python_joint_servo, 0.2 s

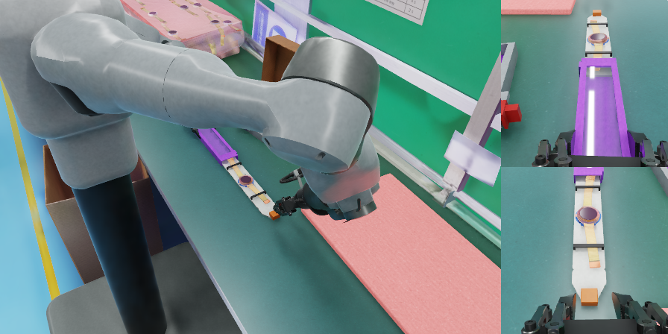R joints 48 27 -129 99 49 15 -35, 355 -208 61, -1 64 -77, 100 3 1, 41. L joints 36 -26 29 -79 -31 -21 57, 349 211 15, 1 -84 -54, -100 0 0, 56. Camera -64 -776 793, 38 65 -66, 87 -50 0
right.servo_j([0.842, 0.464, -2.244, 1.724, 0.850, 0.270, -0.604])
right.gripper.move(0.041)
left.servo_j([0.623, -0.460, 0.503, -1.376, -0.535, -0.367, 1.003])
left.gripper.move(0.056)

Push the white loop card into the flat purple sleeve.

right.servo_j([0.756, 0.461, -2.231, 1.653, 0.864, 0.366, -0.595])
right.gripper.move(0.040)
left.gripper.move(0.041)
